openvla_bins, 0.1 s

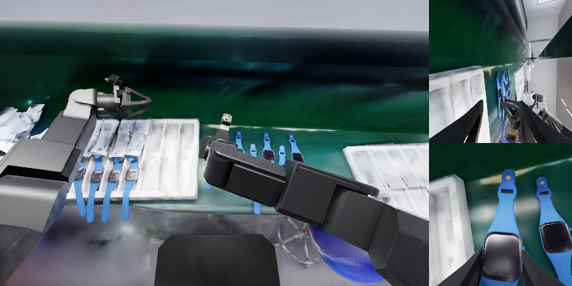R 8 17 628, -3 -6 100, 97 25 5, 42. L -220 -126 619, 91 -8 42, 36 -40 -85, 42. Base. Camera 625, 1 -50 -87

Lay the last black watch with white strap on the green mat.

133 134 124 134 130 111 0 128 128 128 128 128 128 112 128 128 128
